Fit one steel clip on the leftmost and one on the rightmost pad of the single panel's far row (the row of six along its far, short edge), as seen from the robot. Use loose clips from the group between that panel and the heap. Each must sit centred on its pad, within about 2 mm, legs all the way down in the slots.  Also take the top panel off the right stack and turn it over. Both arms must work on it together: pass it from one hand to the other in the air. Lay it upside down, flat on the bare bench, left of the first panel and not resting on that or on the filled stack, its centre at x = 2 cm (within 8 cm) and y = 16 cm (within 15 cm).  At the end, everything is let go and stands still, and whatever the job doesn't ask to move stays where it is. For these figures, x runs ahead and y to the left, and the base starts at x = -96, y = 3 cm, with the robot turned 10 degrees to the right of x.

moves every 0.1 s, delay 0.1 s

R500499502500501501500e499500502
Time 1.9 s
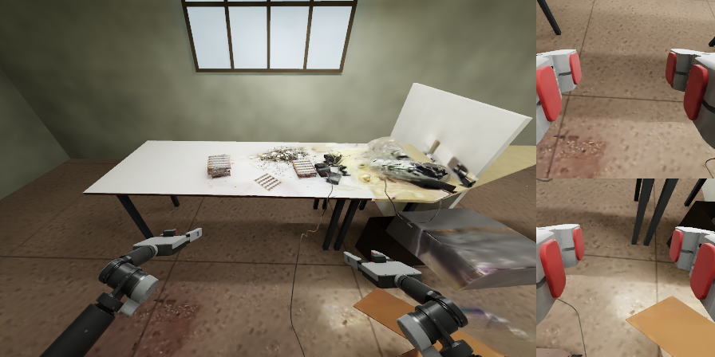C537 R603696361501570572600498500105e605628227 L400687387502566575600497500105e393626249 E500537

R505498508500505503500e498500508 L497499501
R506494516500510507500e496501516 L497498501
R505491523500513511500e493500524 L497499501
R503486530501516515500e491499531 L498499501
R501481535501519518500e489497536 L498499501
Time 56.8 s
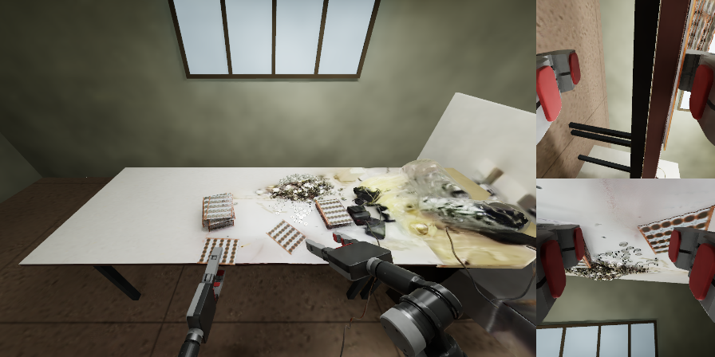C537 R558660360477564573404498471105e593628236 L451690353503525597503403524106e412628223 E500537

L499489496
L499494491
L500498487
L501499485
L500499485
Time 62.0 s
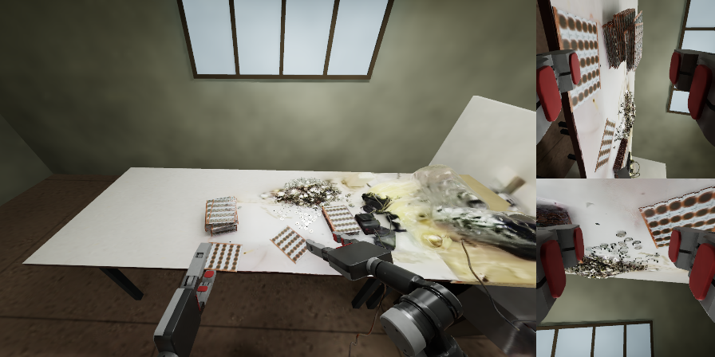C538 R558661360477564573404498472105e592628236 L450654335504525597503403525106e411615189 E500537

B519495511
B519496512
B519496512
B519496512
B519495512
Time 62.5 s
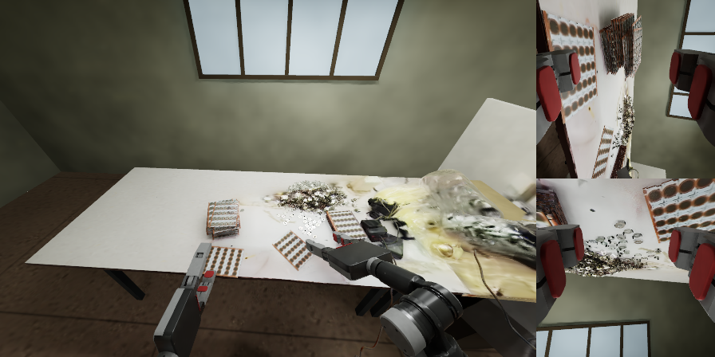C538 R556663359477564573404498471105e591630234 L448656333503525597503403525106e409616187 E500537

B519495512
B518495511
B518495511
B518495512
B518495512
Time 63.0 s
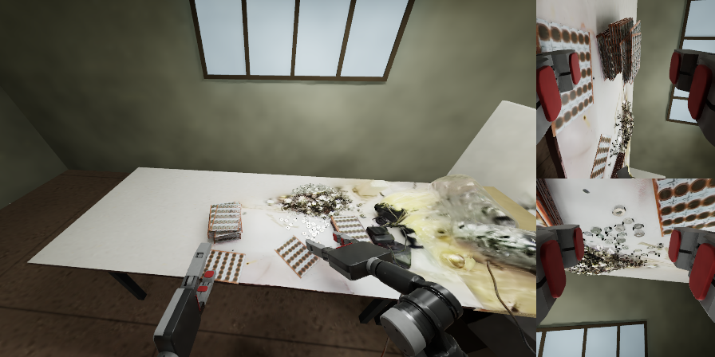C538 R556662357477564573404498472105e590630232 L448655331504525597503403525106e408616186 E500537

B519495512
B519496511
B519496511
B519496512
B519495512
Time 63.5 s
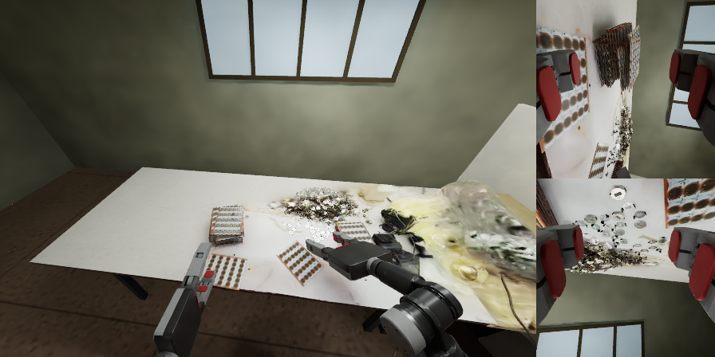C538 R553662358477564573404498472105e588629234 L446655333504525597503403525106e406615187 E500537

B519495512
B518495512
B518495511
B518495511
B514496508
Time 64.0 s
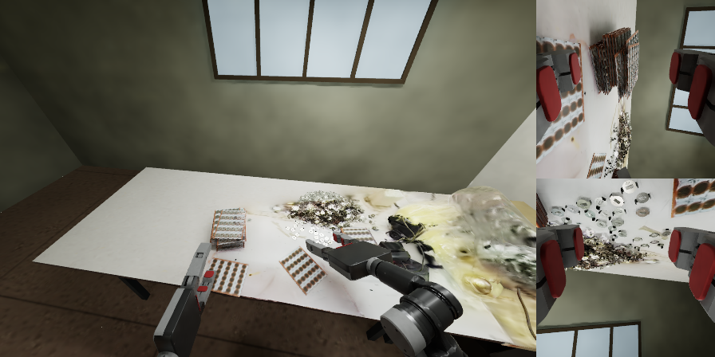C538 R550662361476564573404498471105e586630236 L443655334502525597502403525106e404616187 E500537

B509497506
B505498503
hold
hold
hold
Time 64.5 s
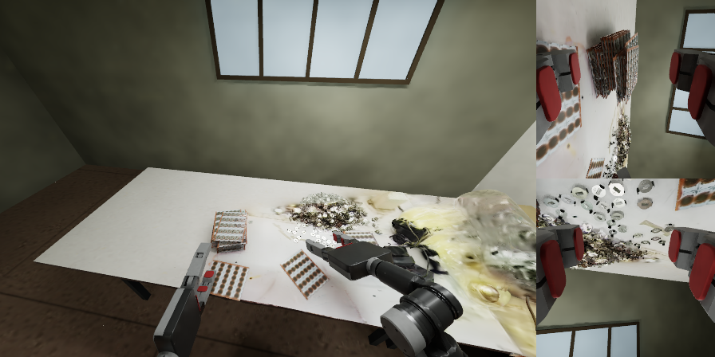C538 R550659357477564573404498472105e585626233 L443652332504525597503403525106e404612186 E500537

hold
B499495506
B498491512
B496487517
B495485520
B494484521
B494485521
B494485521
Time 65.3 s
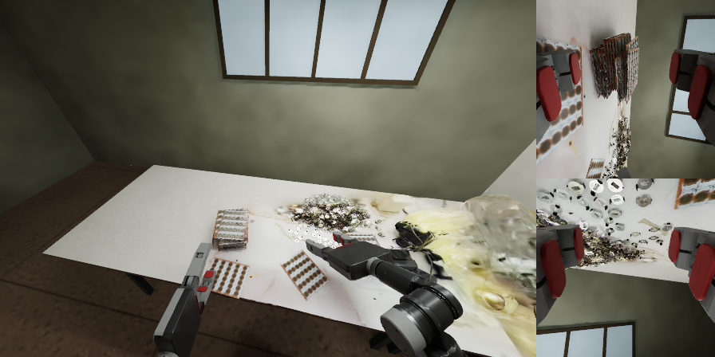C538 R552663359477564573404498472105e587631235 L445656333503525597503403525106e406617188 E500537

B494485521
B494485521
B493485521
B493484522
B493484522
